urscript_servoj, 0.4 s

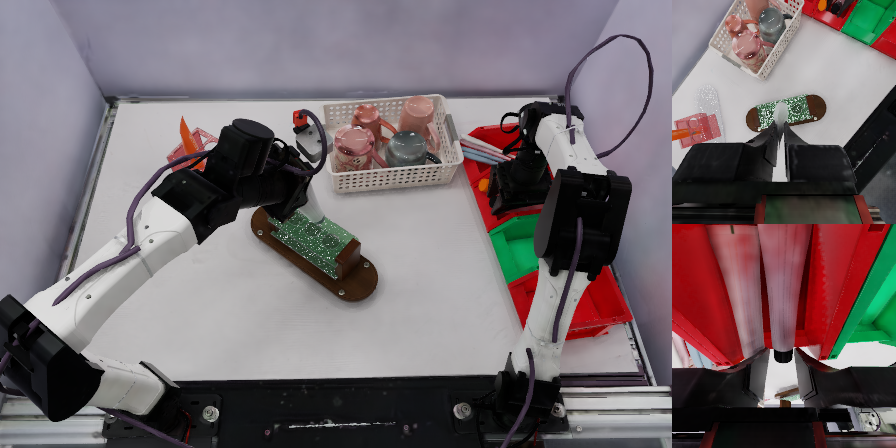R joints -9 124 104 -69 3 79, 412 -344 59, 0 -5 -100, -100 -4 1, 38. L joints -37 80 76 -34 9 11, 305 54 246, 54 -59 -60, -77 -64 -6, 10. Camera -173 2 946, 52 -1 -86, -1 -100 0
servoj([-0.1537, 2.1702, 1.8079, -1.2072, 0.0608, 1.3810]) # right
rq_move(149) # right
servoj([-0.6380, 1.3988, 1.3319, -0.5875, 0.1552, 0.1912]) # left
rq_move(227) # left

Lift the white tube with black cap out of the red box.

servoj([-0.1537, 2.1702, 1.8079, -1.2089, 0.0608, 1.3811]) # right
rq_move(151) # right
servoj([-0.6306, 1.3414, 1.2171, -0.4935, 0.1477, 0.1840]) # left
rq_move(255) # left
